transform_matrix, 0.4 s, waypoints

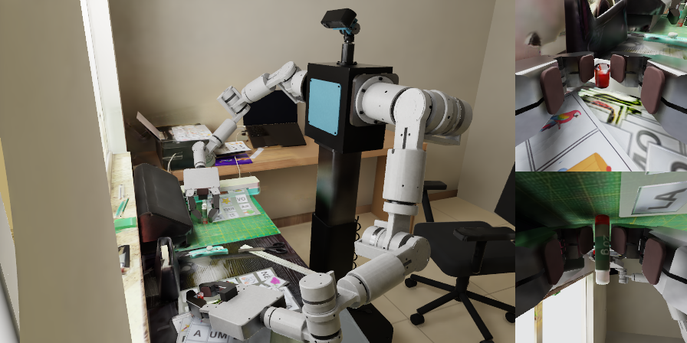R 504 -158 25, 14 89 -43, -98 17 4, 24. L 625 281 27, 44 -85 -29, -89 -45 -4, 24. Camera 752 1148 711, -32 -88 -34, -94 34 0
right matrix: -0.105 -0.985 0.139 0.504 -0.415 0.170 0.894 -0.158 -0.904 0.036 -0.427 0.025; gripper: 0.024
left matrix: 0.095 -0.891 0.443 0.625 -0.277 -0.451 -0.848 0.281 0.956 -0.042 -0.290 0.027; gripper: 0.024

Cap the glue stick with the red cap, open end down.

right matrix: -0.099 -0.985 0.141 0.504 -0.418 0.170 0.892 -0.157 -0.903 0.030 -0.429 0.038
left matrix: 0.095 -0.892 0.442 0.625 -0.277 -0.450 -0.849 0.280 0.956 -0.041 -0.290 0.039
